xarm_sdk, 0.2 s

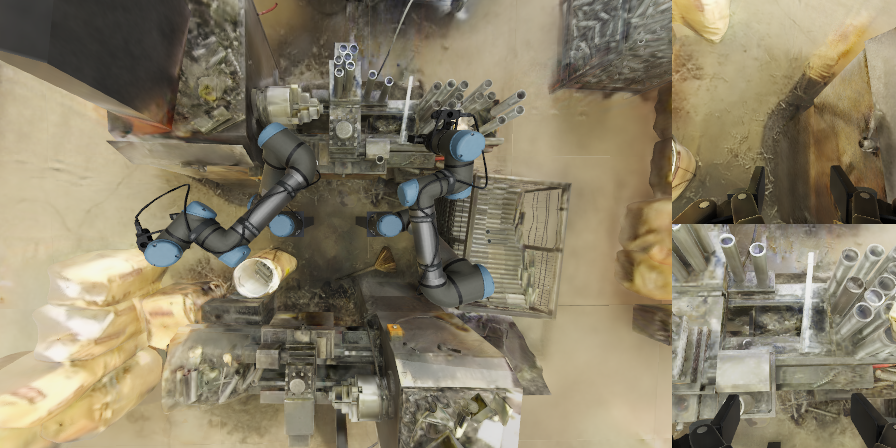R 372 -351 1329, 46 -3 -89, -2 -100 2, 87. L 11 615 1341, 20 50 -84, 96 6 27, 55. Camera 51 10 2105, -4 -1 -100, 0 -100 1
right.set_servo_cartesian([371.7, -350.6, 1329.4, 178.6, -27.4, -0.5])
right.set_gripper_position(847)
left.set_servo_cartesian([10.8, 614.8, 1340.9, 162.3, -28.3, 101.9])
left.set_gripper_position(538)

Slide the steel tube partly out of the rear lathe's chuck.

left.set_servo_cartesian([-72.6, 611.9, 1339.7, 159.1, -27.3, 120.3])
left.set_gripper_position(547)
